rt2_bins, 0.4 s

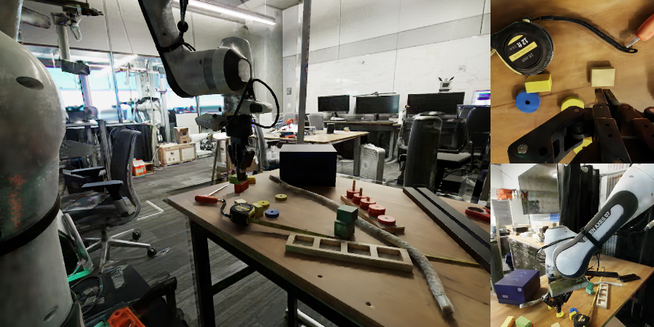R 483 232 91, 1 2 -100, 25 97 2, 1. Camera 46 -297 280, 64 74 -22, 75 -66 -3

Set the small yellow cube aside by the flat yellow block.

0 125 103 125 127 128 135 118
